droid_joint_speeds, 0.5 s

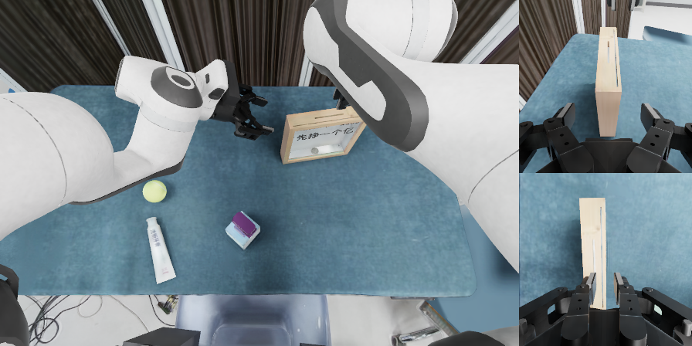R joints 6 17 3 -92 -1 110 40, 643 -153 319, 0 -1 -100, -97 -26 0, 22. L joints 10 16 -21 -117 -71 134 72, 619 13 254, 22 -78 -58, -96 -27 0, 75. Camera 222 -7 835, 39 3 -92, 10 -99 1

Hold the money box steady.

[0.00, 0.00, 0.00, 0.00, 0.00, 0.00, 0.00, 0.74, 0.00, 0.00, 0.00, 0.00, 0.00, 0.00, 0.00, 0.12]
